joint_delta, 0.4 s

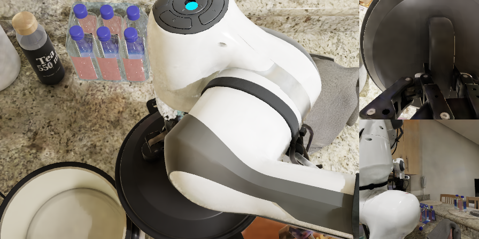R joints 19 -12 37 -127 9 115 34, 417 -253 320, -3 4 -100, 95 31 -2, 29. Camera 452 -14 967, -3 -42 -91, -100 7 0

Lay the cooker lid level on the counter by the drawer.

R497466474412513581434471
